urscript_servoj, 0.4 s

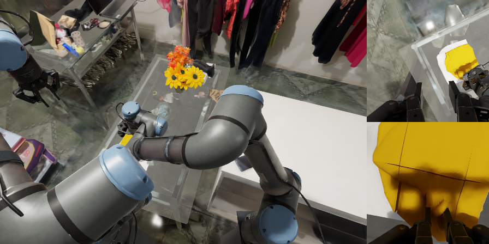R joints -27 -126 -94 -51 90 -20, 411 215 73, 0 0 -100, 99 -13 0, 16. L joints -47 -75 -88 -107 90 -7, 357 457 503, -1 -1 -100, 76 -65 0, 36. Camera -95 -11 1031, 56 2 -83, 1 -100 -2
servoj([-0.4663, -2.2012, -1.6339, -0.8822, 1.5774, -0.3546]) # right
rq_move(207) # right
servoj([-0.8182, -1.3129, -1.5349, -1.8690, 1.5749, -0.1305]) # left
rq_move(151) # left

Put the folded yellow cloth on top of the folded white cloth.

servoj([-0.4663, -2.2014, -1.6339, -0.8824, 1.5774, -0.3601]) # right
rq_move(81) # right
rq_move(152) # left
